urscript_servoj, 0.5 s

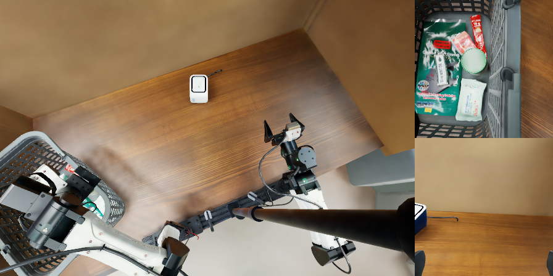R joints -3 1 1 1 4 -6, 244 -279 205, 99 -14 2, -14 -98 12, 101. L joints 40 77 97 -76 3 9, 241 444 331, 46 31 -83, 51 -86 -4, 101. Camera 52 100 936, 30 -12 -95, -37 -93 0
servoj([-0.0597, 0.0165, 0.0115, 0.0231, 0.0755, -0.1102]) # right
rq_move(0) # right
servoj([0.6949, 1.3512, 1.6871, -1.3231, 0.0444, 0.1520]) # left
rq_move(0) # left

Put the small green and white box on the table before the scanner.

servoj([0.8307, 1.6481, 2.0932, -1.5288, -0.0164, 0.2066]) # left
